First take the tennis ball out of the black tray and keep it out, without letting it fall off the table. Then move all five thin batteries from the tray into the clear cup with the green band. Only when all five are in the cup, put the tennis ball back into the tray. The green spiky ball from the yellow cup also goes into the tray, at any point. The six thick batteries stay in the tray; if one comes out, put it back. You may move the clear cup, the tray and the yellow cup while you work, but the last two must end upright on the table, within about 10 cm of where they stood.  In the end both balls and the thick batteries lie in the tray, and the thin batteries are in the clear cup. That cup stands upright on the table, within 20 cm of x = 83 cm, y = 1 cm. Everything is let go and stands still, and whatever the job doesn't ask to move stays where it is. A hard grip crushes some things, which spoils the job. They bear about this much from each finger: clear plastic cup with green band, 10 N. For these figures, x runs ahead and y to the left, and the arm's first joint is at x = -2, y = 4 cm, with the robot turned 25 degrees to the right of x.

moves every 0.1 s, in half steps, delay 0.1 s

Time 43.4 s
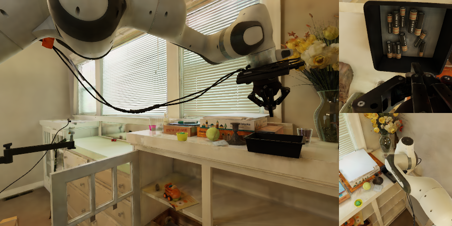C502 R591509397532592522424510564000e459457337

R497504499
hold
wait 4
R500500496
hold
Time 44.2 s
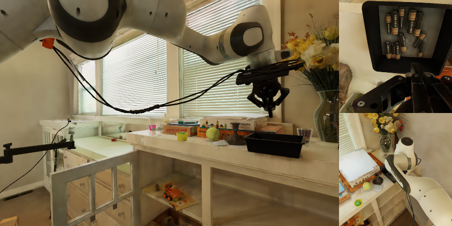C502 R591510397531592522424510564000e459457337

hold
hold
hold
hold
R503500510508500498520
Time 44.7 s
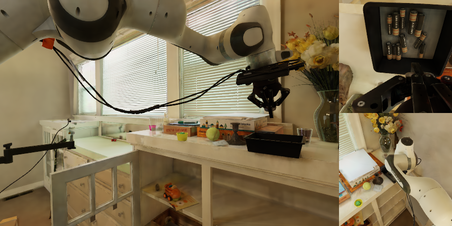C502 R591510397532592522424511564001e459457337

R505500520515500499520
R510504538529500499517
R513506552538500499508
R519514560546498497500
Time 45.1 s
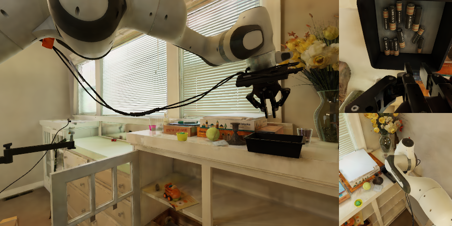C502 R592510402533590530425505566020e460457336

R523522564548498498500
R529536562546498497500
R534546559544498498500
R535552547534498496500
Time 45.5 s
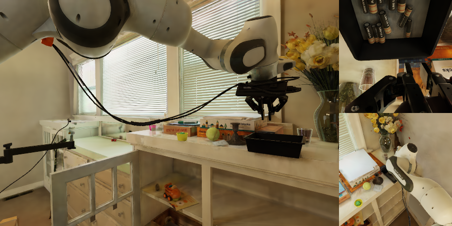C502 R594514411533581548425491565020e462460335

R538552535525498496500
R536536522518498496500
R534522514513498496500
R530506507512500496500
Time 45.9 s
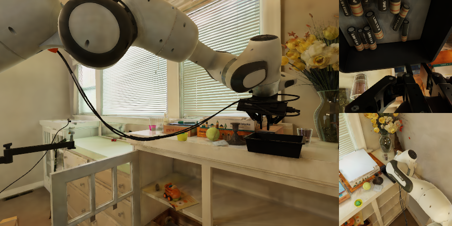C502 R595523415532578554425487564020e464466335

R527496504512500496500
R521492503509500496500
R520490504509498496500
R519492502509498496500
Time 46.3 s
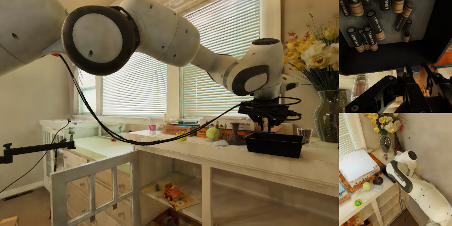C502 R596524415533577554425487564020e465469336

R519492502508498498500
R518494500508500498500
R514494497
R506494499
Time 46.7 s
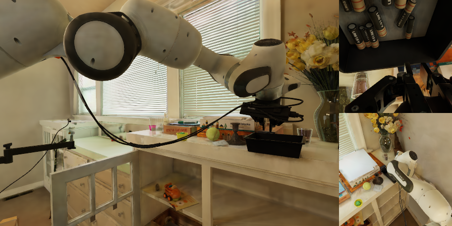C502 R599524415534575557424485564020e466471336

R501494502
R496494502
R495496503
R494500501
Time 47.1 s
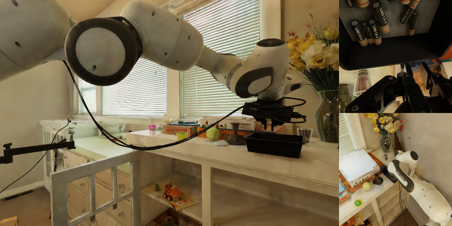C502 R599522415534574558424485564020e466472335

R496502500
R496502500
hold
hold
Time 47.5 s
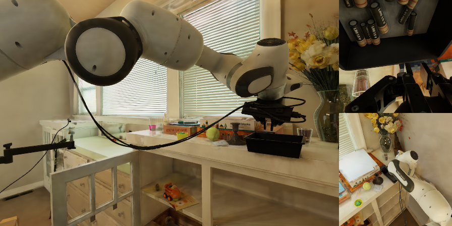C502 R599523416533574558424484563020e466473335

hold
R495520498
R492538497496498502500
R489554496
R490562494497498504500
R494560492
R497556490499500503500
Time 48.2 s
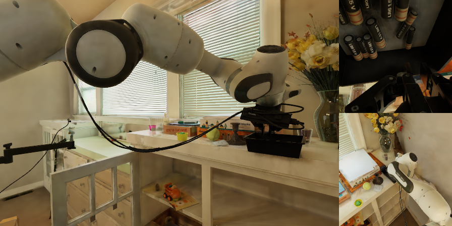C502 R596531416530576557423483562020e466474336

R500546491
R503540492498502501500
R504528494
R504522494
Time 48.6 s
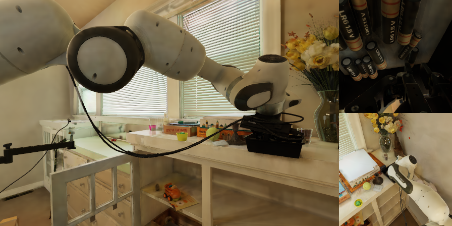C502 R595537415528578557423482562020e467476335

R506512495
R506508495
R506508495
R506508495
R506508495
R506508495
